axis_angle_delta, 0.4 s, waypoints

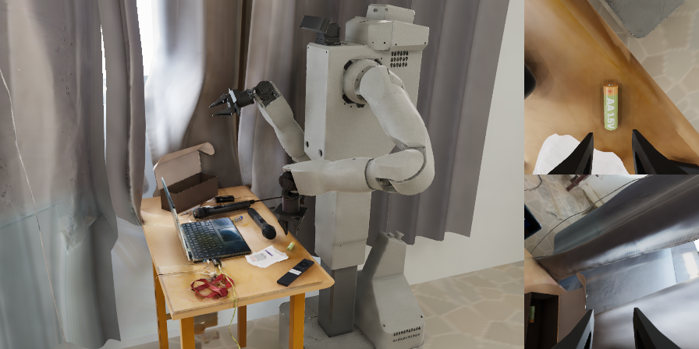R 477 -179 430, 95 -9 -31, 22 -51 83, 31. L 314 206 64, -6 -8 -100, -74 67 -1, 30. Camera 976 1694 874, -33 -88 -34, -94 35 0

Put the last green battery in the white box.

right position: 0.0 0.0 0.0; gripper: 3.2
left position: -0.1 -0.4 -5.4; rotation: -0.29 0.25 -0.92 0.4; gripper: 3.1
